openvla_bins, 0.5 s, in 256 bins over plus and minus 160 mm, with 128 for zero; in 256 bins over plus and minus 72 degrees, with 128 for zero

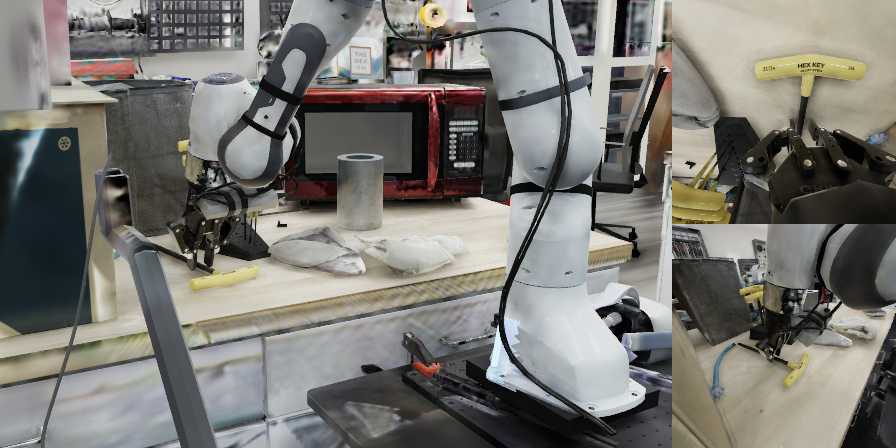R -243 67 1327, -18 87 46, -77 17 -61, 30. Camera 415, 0 -97 -25

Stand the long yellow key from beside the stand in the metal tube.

128 128 128 128 128 128 89
